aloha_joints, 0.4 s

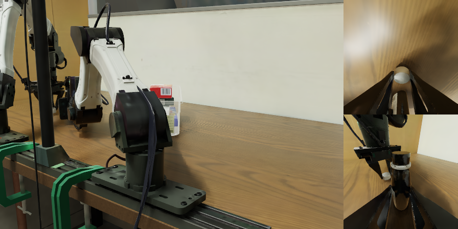R joints 64 153 91 57 0 -2, 299 344 45, 45 89 -10, 89 -45 0, 34. L joints 34 112 71 -47 1 -67, 290 448 23, 3 1 -100, 98 20 3, 29. Camera -391 -601 271, 78 59 -22, 60 -80 0
[0.592, 1.950, 1.240, -0.818, 0.016, -1.165, 0.31, 1.114, 2.662, 1.580, 0.999, 0.005, -0.028, 0.35]

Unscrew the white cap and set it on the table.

[0.588, 1.961, 1.224, -0.816, 0.008, -1.169, 0.45, 1.114, 2.662, 1.580, 0.999, 0.005, -0.027, 0.21]
